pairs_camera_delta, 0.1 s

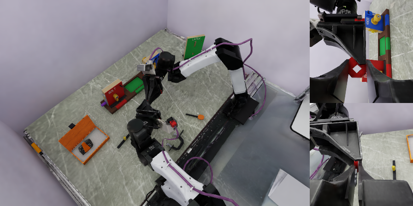R -31 -4 838, -42 72 -56, -87 -14 47, 6. L -31 8 828, 32 -73 60, 26 68 69, 32. Camera 939, 0 -54 -84

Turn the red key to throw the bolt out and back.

R: position x=-1 y=+1 z=+1 rotation rx=-0.2 ry=+0.5 rz=+0.2 grip=-6 | L: position x=+0 y=-1 z=-1 rotation rx=+0.5 ry=-0.3 rz=+0.2 grip=+16
